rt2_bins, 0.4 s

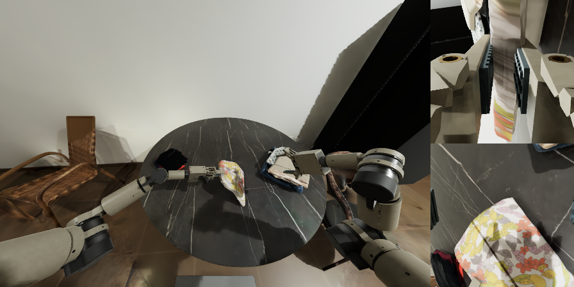R 567 -320 212, 62 29 -73, -62 -37 -69, 75. L 590 -35 111, 26 -92 -29, 4 31 -95, 11. Base. Camera 167 -1 650, 79 0 -62, 0 -100 0

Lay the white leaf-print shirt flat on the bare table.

0 128 128 128 128 128 128 0 130 141 118 130 129 128 255 128 128 128
